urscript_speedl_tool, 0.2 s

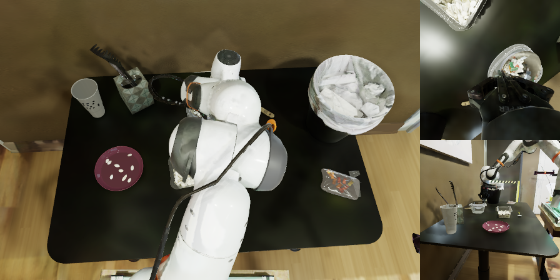R 23 1037 640, -10 99 5, -75 -11 65, 4. Camera 1137, 0 89 45, 100 0 0

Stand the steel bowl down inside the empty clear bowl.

speedl(in_tool([0.000, -0.004, 0.036, 0.00, 0.00, 0.00]), a=5)
rq_move(255)
